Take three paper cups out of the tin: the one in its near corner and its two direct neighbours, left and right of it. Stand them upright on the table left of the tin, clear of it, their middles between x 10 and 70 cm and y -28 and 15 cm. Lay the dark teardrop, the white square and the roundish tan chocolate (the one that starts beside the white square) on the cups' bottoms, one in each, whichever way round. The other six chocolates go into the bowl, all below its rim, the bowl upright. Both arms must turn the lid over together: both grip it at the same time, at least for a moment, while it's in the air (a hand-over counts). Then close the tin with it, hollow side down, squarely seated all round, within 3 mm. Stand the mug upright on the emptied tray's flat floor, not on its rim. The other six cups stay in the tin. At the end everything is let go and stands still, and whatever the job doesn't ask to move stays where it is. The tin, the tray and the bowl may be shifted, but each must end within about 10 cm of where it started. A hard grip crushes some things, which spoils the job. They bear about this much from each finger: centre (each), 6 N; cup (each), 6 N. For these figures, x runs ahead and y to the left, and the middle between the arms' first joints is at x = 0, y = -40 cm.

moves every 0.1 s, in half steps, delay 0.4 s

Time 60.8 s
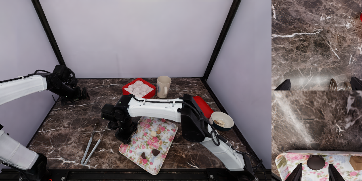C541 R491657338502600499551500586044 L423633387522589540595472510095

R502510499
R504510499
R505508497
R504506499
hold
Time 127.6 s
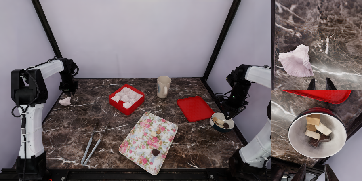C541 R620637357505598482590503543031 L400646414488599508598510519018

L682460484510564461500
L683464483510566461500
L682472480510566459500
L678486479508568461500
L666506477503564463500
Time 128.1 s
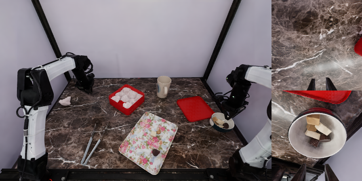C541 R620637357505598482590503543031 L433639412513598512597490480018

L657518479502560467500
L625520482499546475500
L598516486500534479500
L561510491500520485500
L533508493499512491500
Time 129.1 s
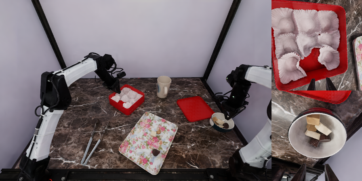C541 R620637357505598482590503543031 L475635407544590504569469434018

L513510498
L510504501
L506498502
L501498502
L499498504
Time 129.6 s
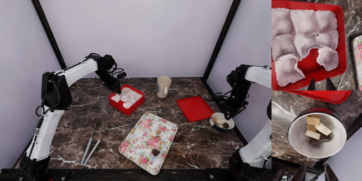C541 R620637357505598482590503543031 L476636406545589502567467434018

hold
hold
hold
L501520490493500508500
L503542478485500514500
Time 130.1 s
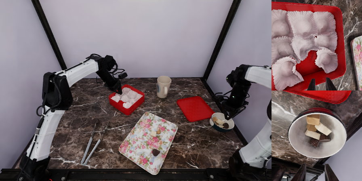C541 R620637357505598482590503543031 L477637407546589501566466433018

L511562470479500521500
L512578462475500526500
L512576468478500525500
L506568473481498521500
L501552484487496517500
L497542489489496515500
L499536491492496512500
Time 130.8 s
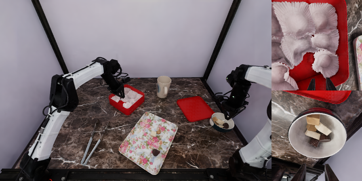C541 R620637357505598482590503543031 L481645404542591494566465433018

L499534491494496513500
L496538484492496512500
L496540484492496512500
L494534486492496512500
L491530489495496511500
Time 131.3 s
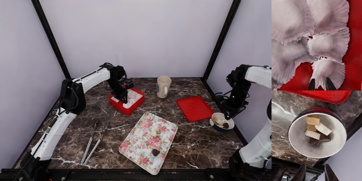C541 R620637357505598482590503543031 L484655402537592488567465434018

L488522492495496511500
L487516494497496510500
L487514494497496510500
L487514494497496510500
L488514492495496509500
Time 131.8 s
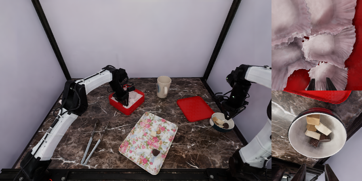C541 R620637357505598482590503543031 L485658401535593486567465435018

L492512493496498507500
L494510492496498505500
L495508494
L497502495
hold
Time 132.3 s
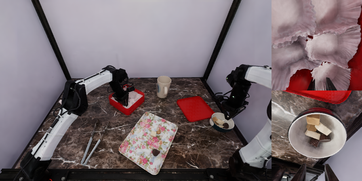C541 R620637357505598482590503543031 L484658401533593487569467436018

L500496500
L500496500
L500496500
L500496500
L500496500
L500496500
L500496500
L500496500
L500496500
L500496500
L500496500
L502496501
L501494502
L501494502
L501494502501500498488
L501494502501500498488
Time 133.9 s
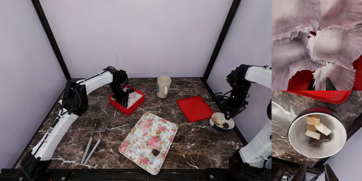C541 R620637357505598482590503543031 L484660400531594485570467437018

L501494502501500498493
L503494503
L503494503
L503494503
L503482503
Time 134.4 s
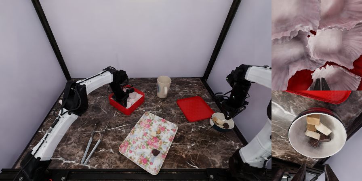C541 R620637357505598482590503543031 L484660400531594485570467437004

L503468503504500495500
L502456501504498495500
L501454498504498495500
L499438498506498494500
L500424500509498490500
L500410500512498489500
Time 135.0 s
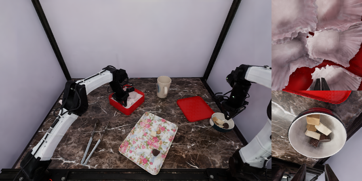C541 R620637357505598482590503543031 L484658400532594486570467436004

L499408498510496488500
L497418497509496490500
L495428496507496492500
L492450498504496495500
L494468498
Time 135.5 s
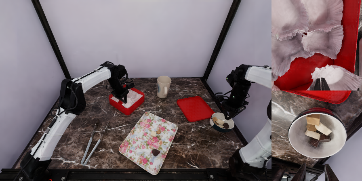C541 R620637357505598482590503543031 L485647401536593491568467435004

L496478501
L498478501
L499478504
L499478504
L499478504
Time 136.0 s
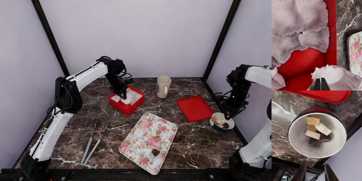C541 R620637357505598482590503543031 L484641399538592492568467435004

L499482504
L499488502
hold
L499504502
L499508502
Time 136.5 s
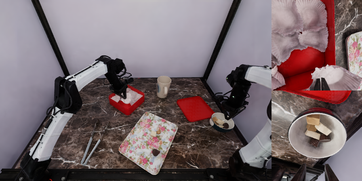C541 R620637357505598482590503543031 L484639399538592493568466435004

L499508502
L499508502
L499508502
L499508502
L499508502
L499508502
L499508502
L499508502
L499508502
L500508500
L500508500
L500508500
L499508498
L499508498
L478506512499496502500
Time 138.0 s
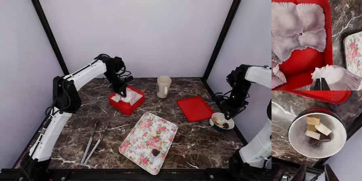C541 R620637357505598482590503543031 L485637400540592494568467435004

L456504528500490500500
L425502548500482500500
L401498564500474500500
L391486569504472499500
L392480567504472499500
L393478557504474499500
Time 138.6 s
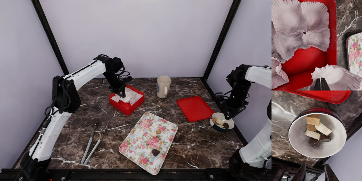C541 R620637357505598482590503543031 L481639402539592494570466437004

L394474553505474497500
L391474550507474498500
L387474549507474498500
L384476538507474498500
L382478529506474500500
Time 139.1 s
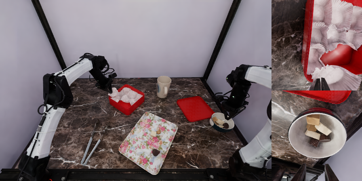C541 R620637357505598482590503543031 L456641416539592502582466455004

L383484506503478503500
L383480492503480505500
L386478478502482507500
L384480469501484509500
L384486469501486511500
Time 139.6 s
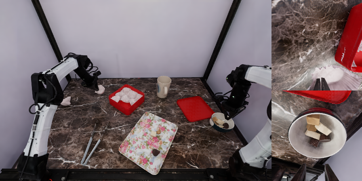C541 R620637357505598482590503543031 L431644423537593507590466473004

L382496468500486513500
L403508477504488514500
L423516485505492516500
L455522497509498519500
L475526507512502522500
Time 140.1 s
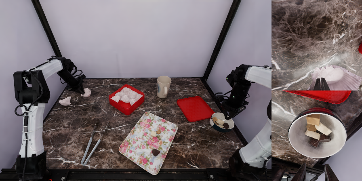C541 R620637357505598482590503543031 L408647417534594507594466490004

L489528507512504522500
L494526506510504522500
L502516507510504522500
L507508504509504519500
L508496502505504516500
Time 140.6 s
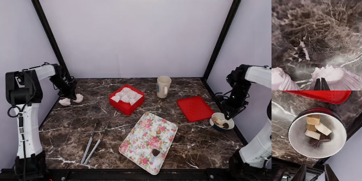C541 R620637357505598482590503543031 L397658413527596506596473497004

L505486504507504512500
L505486504503502509500
L505486504504502507500
L505486504504502507500
L505486504504504507500
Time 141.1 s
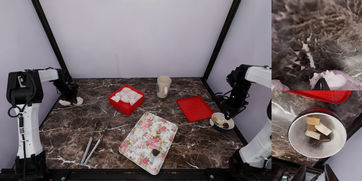C541 R620637357505598482590503543031 L397663413521598507598480495004

L506486502505502506500
L504486501
L500488500
L498488501
L498494499
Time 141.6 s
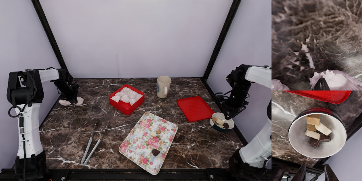C541 R620637357505598482590503543031 L398663413518598508598482493004

hold
hold
hold
hold
L500500500498500499515
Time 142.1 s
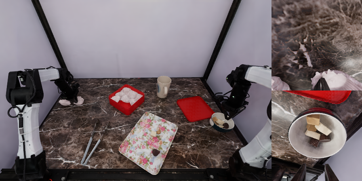C541 R620637357505598482590503543031 L398661413517598509598483493004

L498500499498500499515
L500500500498500499510
hold
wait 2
L494476494496502499500
L490454484492502500500
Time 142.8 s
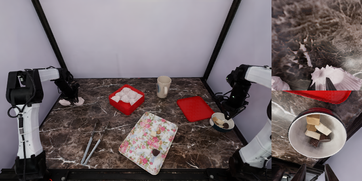C541 R620637357505598482590503543031 L398661413517598509598483493018

L485428487494498498500
L482414490496496499500
L514416494499486496500
L549422498502476494500
L606440488499466491500
L651454485497462489500
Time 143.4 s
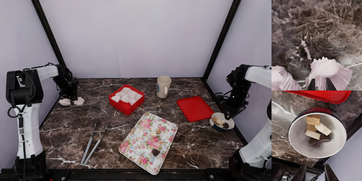C541 R620637357505598482590503543031 L398653413517598507598483494018

L682464478496460486500
L687474471492458485500
L676482470492454485500
L669486474494452486500
L666488475496452486500
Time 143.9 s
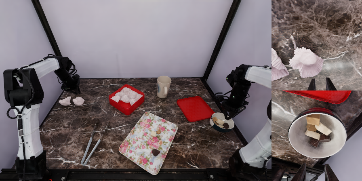C541 R620637357505598482590503543031 L411641413518598511598481507018

L666486475498452487500
L664486477500452487500
L662486482500450487500
L653496484501454490500
L645514484499458491500
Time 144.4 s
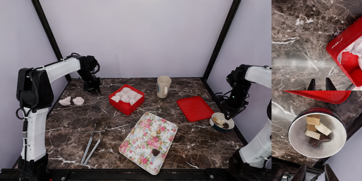C541 R620637357505598482590503543031 L450638405523597510592475530018

L615534487495470496500
L591542490496480499500
L549536502499486502500
L520530508501490504500
L508526515501492504500
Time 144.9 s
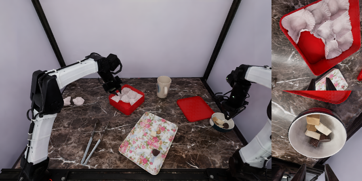C541 R620637357505598482590503543031 L481632397529594516582467547018

L505526516503496503500
L504528514
L503534511
L503532509
L503528505
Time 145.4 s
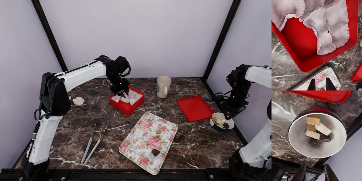C541 R620637357505598482590503543031 L487632396530594517579466552018

L502518501
L501504498
L501498496
L500500494
L500498494
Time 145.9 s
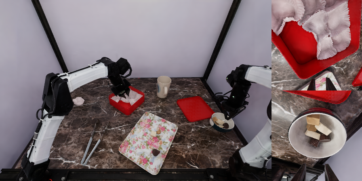C541 R620637357505598482590503543031 L487636398527595518579467552018

L499496496
L501492498
L500490500
L500490500
L500490500
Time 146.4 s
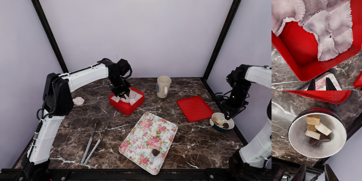C541 R620637357505598482590503543031 L487638398527595517579468552018

L500490500
L500490500
L500490500
L500490500
L500490500
L500492500
L500492500
L507510511
L515526519504500495500
L519548527
L522570530
L520592523498498501500
L518610518494498505500
L513612512492500506500
L512602508492500506500
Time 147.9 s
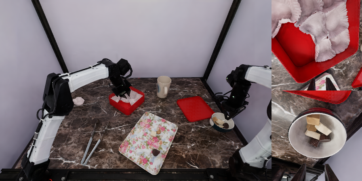C541 R620637357505598482590503543031 L489637400529594520578465551018

L511588505494500505500
L511582505494500505500
L510582503494500505500
L508586500492500506500
L505580497492500506500
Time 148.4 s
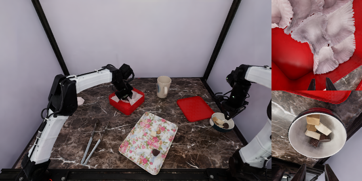C541 R620637357505598482590503543031 L491647403529593520578465551018

L501570496492500506500
L501558496493500504500
L499552496494500505500
L499552496493498504500
L499554496493500504500
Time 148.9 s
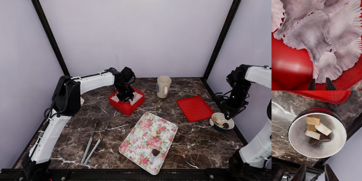C541 R620637357505598482590503543031 L493652404529594520578465551018

L498550493492500506500
L498538493494500505500
L499516496
hold
L503490503
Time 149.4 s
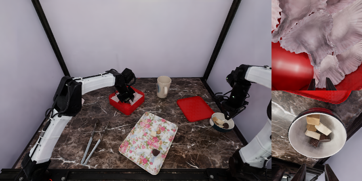C541 R620637357505598482590503543031 L493657404528594518579466552018

L501490502
L501490502
L502490501
L502490501
L500492500
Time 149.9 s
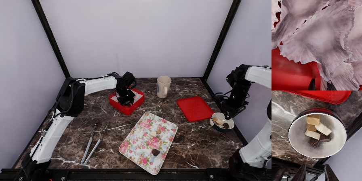C541 R620637357505598482590503543031 L493660403527595517579469552018

L499492502
L499492502
L499492502
L499492502
L499492502
L499492502
L499492502
L499492502
L500492500
L500494500500500500489
L500494500500500500489
L499494502500500500493
L500494500
L502494501
L501494502
L498480499
L495470494498500501500
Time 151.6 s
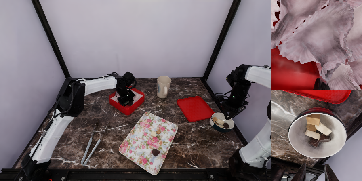C541 R620637357505598482590503543031 L493660403527595516579469552004

L495458494
L497450497
L495446494
L494446492
L492442491497500503500
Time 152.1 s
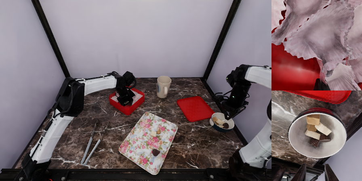C541 R620637357505598482590503543031 L492658402526595516579470553004

L494436492
L499434498500500500500
L503446503501500498500
L501482498
L499508496494500505500
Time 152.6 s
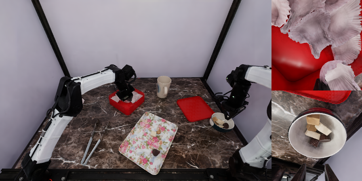C541 R620637357505598482590503543031 L492645403527595517579468552004

L497540491489500507500
L497550491489500509500
L499548496491500508500
L501548498492500506500
L502544499492500506500
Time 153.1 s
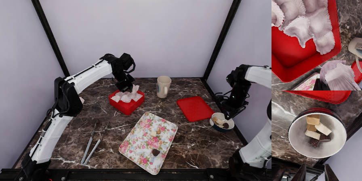C541 R620637357505598482590503543031 L493632404531593521578463551004

L502536499494500505500
L502522499
hold
L502492501
L500492500
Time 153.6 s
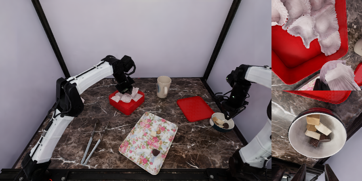C541 R620637357505598482590503543031 L493636404528594518579466552004

L499492502
L499492502
L499492502
L500492500
L500492500
L500492500
L500488500
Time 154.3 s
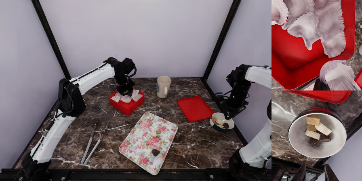C541 R620637357505598482590503543031 L493639403527595517579468552004

L499488502
L500488500
L500488500
L500490500
L500494500
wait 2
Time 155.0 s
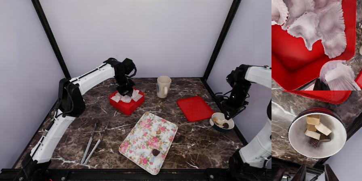C541 R620637357505598482590503543031 L493639403527595517579468552004

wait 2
L478502516500494500500
L459502531500490500500
L425502553500482500500
L401498572500476500500
L380494585501470498500
L378492586501470498500
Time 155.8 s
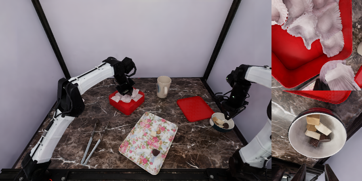C541 R620637357505598482590503543031 L493638403528594518579467552004

L381492577502472499500
L385492568502474499500
L385492561502474499500
L381492560502472499500
L378490559505472497500
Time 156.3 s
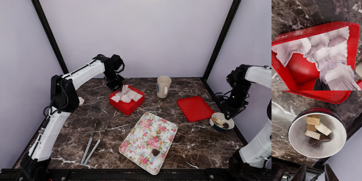C541 R620637357505598482590503543031 L472639417523595522568468566004

L376490558507470496500
L382496523509476497500
L390502490509480499500
L413508442506488500500
L434502428509494499500
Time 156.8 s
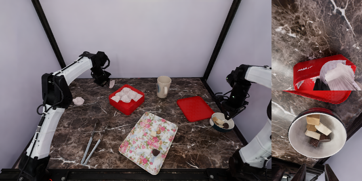C541 R620637357505598482590503543031 L452639427520595526557468576004

L449510420508498500500
L452522416504498501500
L459536435499500504500
L460548452496498505500
L471560479494498506500
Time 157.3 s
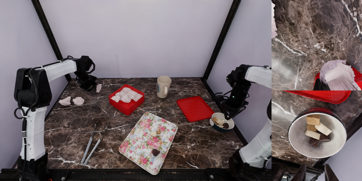C541 R620637357505598482590503543031 L432641414516595526547470583004

L478570491491500510500
L481570501488500511500
L483576501484500512500
L486584498479500513500
L486582498478502512500
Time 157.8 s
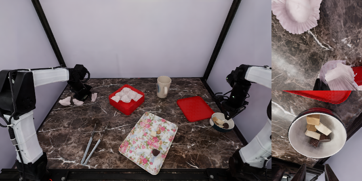C541 R620637357505598482590503543031 L428647402514596523547473584004

L487558502484500510500
L490536505489502507500
L490522505494502505500
L493518504494502505500
L491520503494502505500
